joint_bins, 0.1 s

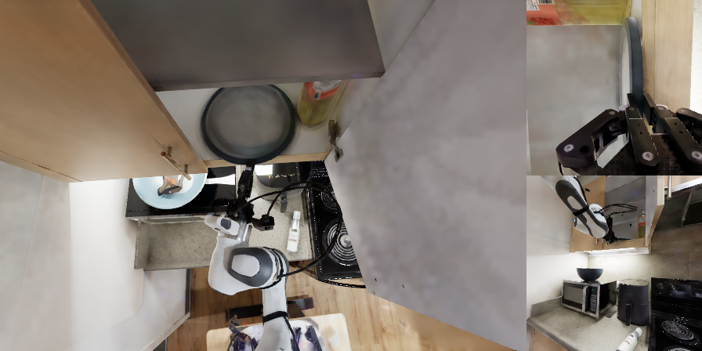R joints -17 -7 17 -104 -108 160 22, 719 -5 660, 94 -34 0, 0 -1 -100, 15. Camera 475 -10 1351, 29 -4 -96, -14 -99 0

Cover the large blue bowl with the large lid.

128 128 128 128 128 128 128 0
